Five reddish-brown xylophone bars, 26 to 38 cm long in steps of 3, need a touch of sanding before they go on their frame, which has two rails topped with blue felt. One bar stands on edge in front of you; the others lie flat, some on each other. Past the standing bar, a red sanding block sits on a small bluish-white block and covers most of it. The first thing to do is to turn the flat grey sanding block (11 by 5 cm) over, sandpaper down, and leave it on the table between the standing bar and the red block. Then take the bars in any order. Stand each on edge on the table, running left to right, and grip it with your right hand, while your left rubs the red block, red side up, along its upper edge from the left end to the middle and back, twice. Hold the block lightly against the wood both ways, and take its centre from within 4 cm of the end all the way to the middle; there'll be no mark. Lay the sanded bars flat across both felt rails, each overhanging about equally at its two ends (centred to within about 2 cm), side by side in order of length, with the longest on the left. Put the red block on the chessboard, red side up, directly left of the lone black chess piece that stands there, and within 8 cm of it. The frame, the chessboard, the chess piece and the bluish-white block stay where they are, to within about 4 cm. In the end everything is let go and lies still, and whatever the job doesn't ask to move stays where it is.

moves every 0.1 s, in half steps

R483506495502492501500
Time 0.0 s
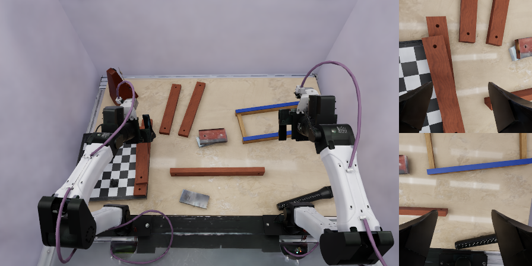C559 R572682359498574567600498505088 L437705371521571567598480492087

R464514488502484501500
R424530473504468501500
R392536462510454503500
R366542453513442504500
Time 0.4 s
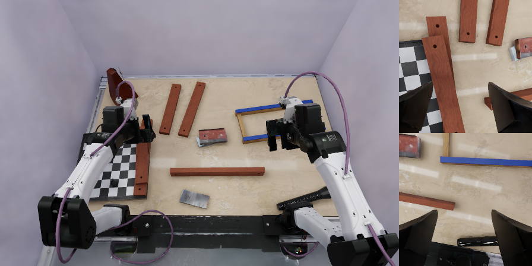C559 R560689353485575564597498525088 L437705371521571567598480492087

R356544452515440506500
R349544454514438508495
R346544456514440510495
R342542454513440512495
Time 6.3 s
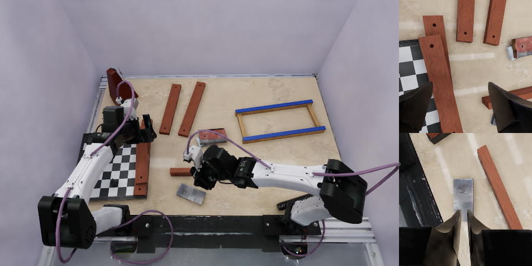C559 R487713327425564518540522589008 L439705370524571566596475491087

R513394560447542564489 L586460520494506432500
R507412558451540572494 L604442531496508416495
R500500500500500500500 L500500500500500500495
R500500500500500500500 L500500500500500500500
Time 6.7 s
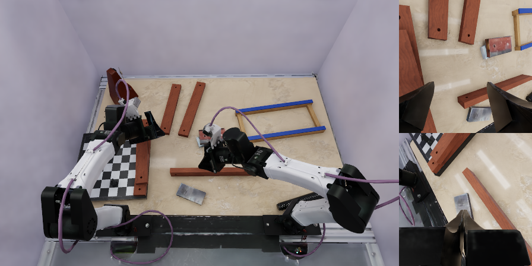C559 R489706336418553523549544575000 L447705371540568561589454493083

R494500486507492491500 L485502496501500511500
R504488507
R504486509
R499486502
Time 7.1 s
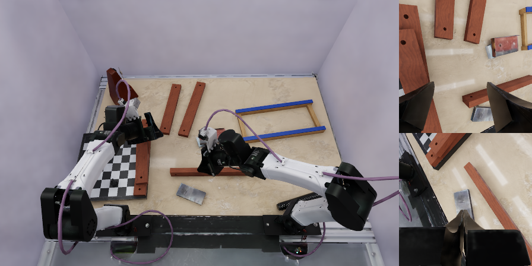C559 R489707335419555522549542577000 L446705370538569561590457494083

R499486502 L500496500
R499486502 L500496500
R499496502512500495514 L500496500
R499506502519498484512 L500496500
R487522488533490472540 L502496501
R474534474544482460535 L502496501
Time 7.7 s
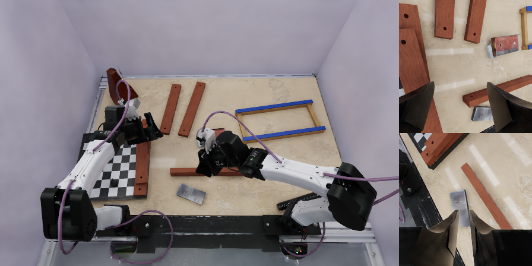C559 R488707334422557525549531581030 L446706370538570561590457494083

R456552457547476457540 L502496501
R451570453547476457539 L501496502
R460582456535482464531 L499496502
R472582459524486471516 L499496502
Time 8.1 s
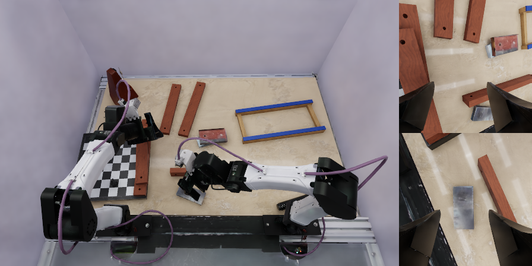C559 R481715325429566524539509592079 L446705370538569561590457493083

R484558481515494483500 L499496502
R488538497509498490500 L499496502
R492520506507500498500 L499496502
R492512506 L499496502
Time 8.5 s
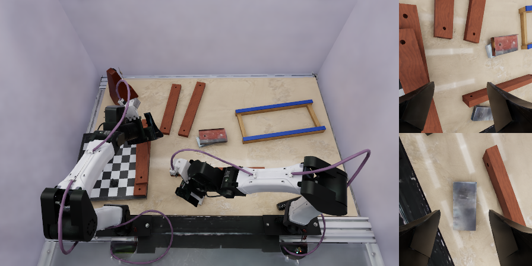C559 R480722322434571525537501593080 L446705370538569561590457493083

R493508504 L499496502
R493508502 L499496502
R495508503
R496510501
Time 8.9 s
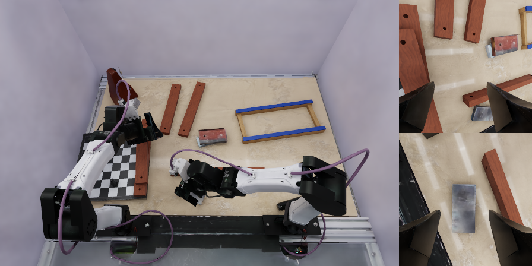C559 R479722323434570526537500593080 L446705370538569561590457493083

R498510499 L501496502
R501506498
R503504497
R503504497
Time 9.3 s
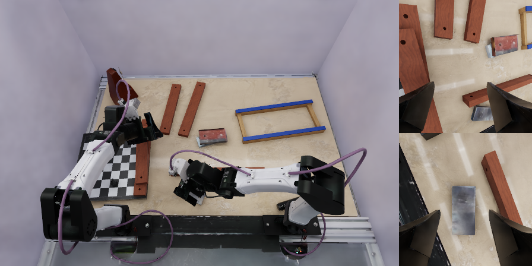C559 R479722323433570527537500593080 L446705370538569561590457493083

R505504497
R505504497
R505504497
R505506497
R505504497
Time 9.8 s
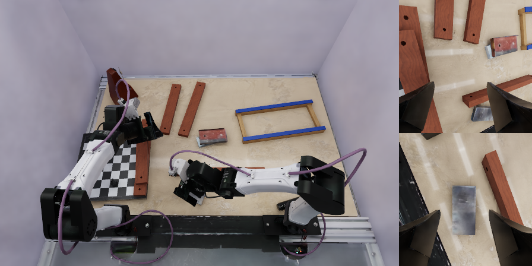C559 R479723322434570526536500593080 L446705370538569562590457493083

R504504499
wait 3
R502508499499502498500
R505514497497502495500
R510536494495502488500
R513556491493502481500
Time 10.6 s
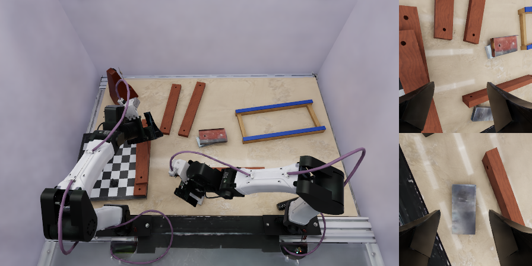C559 R479725322435571526536499593080 L446705370538569562590457493083

R518574488492502477500
R518580486490502475500
R518566488491504479500
R517554492493504481500
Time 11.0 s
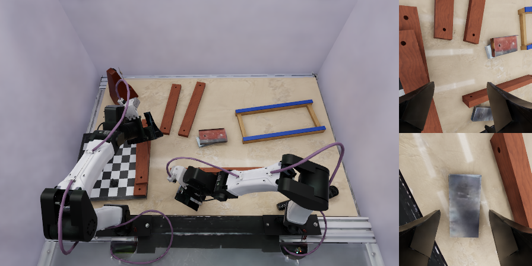C559 R482736321443579523535498593080 L446705370538569562590457493083

R512532495495504488500
R507518496496504493500
R505510497495504495500
R505508497497504497500
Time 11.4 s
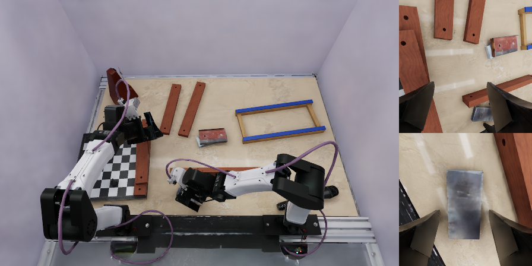C559 R483738320446581523536498593080 L446705370538569562590457493083

R505506497497504497500
R505506497497504497500
R505506497497504497500
R505506497497504497500
R505506497497504497500
R502504499
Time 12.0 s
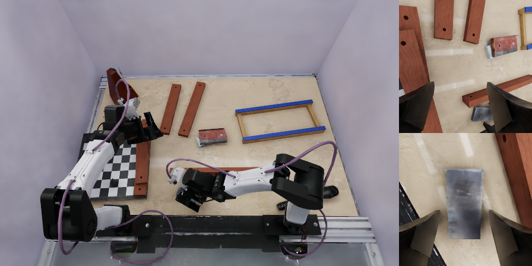C559 R483739320447582523537499593080 L446705370538569562590457493083

R501500498499502498495
R498498499500500500495
R498498499500500500460
R499498504500500500460
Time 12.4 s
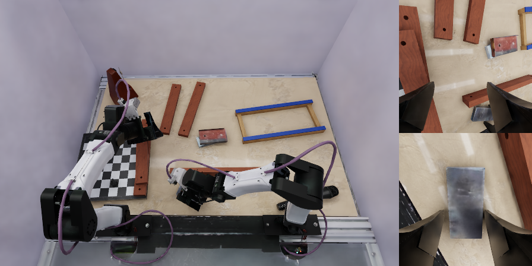C559 R483739319447582522538499593059 L446705370538569562590457493083

R499498504502500501460
R499498504502500501460
R499498504502500501460
R499498504502500501460
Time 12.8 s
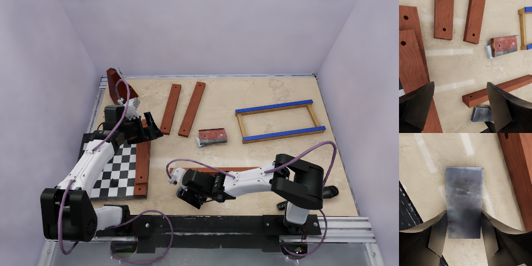C559 R483739320447582522538499593051 L446705370538569562590457493083

R499498504
R499498504
R497498503
hold
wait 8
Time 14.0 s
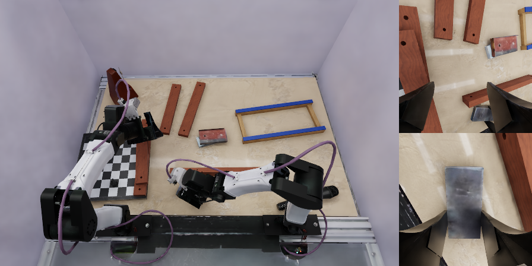C559 R483739320447582523538498592051 L446705370538569562590457493083

hold
R496486499499498504490
R494476500500498506490
R487442501500500516490
R482410499497502526490
R487370509487510540490
R491344518476520549490
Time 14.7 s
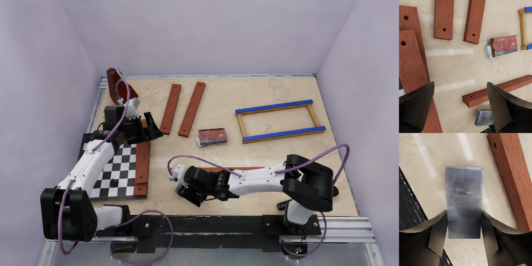C559 R483730321442578524540501592051 L446705370538569562590457493083

R504338538461532558490
R514346547450538561490
R516368554448538569490 L515490504501500488500
R513382558450536575490 L531480509501502475500
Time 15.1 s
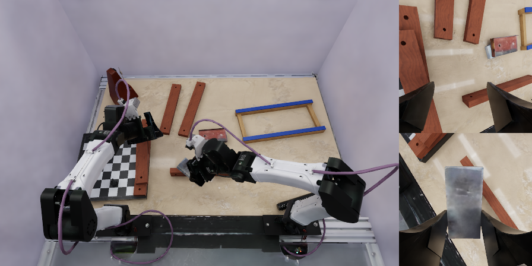C559 R486709334428564528556528578051 L446705370539569561589456494083

R508406554455532581490 L559462518501502452500
R507428550460530584490 L583446529502506432500
R510442546462530585490 L601430538504508418500
R511440549465530588490 L609422542506510410500
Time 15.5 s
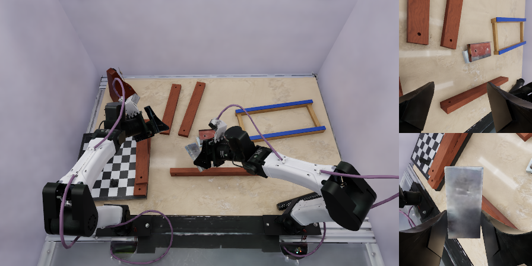C559 R490705344420548535559556558051 L454700373552560561578437495083

R512428555471532591490 L609422541508512405500
R515424558473532592490 L611432533508514403500
R517430559473532590490 L607456519506516404500
R522434556471532590490 L603464512506516404500
